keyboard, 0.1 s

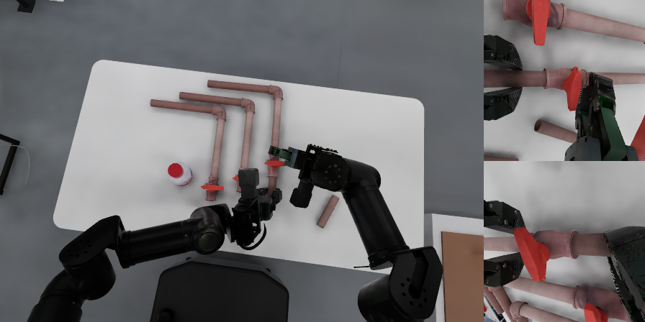R 113 938 234, -41 82 39, -88 -47 9, 25. L 97 940 100, 37 82 43, 92 -37 -9, 25. Camera 964, 0 98 21, 100 0 0

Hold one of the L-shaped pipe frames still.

R> a1 f1 s2 x25 L> a1 r1 w3 x25
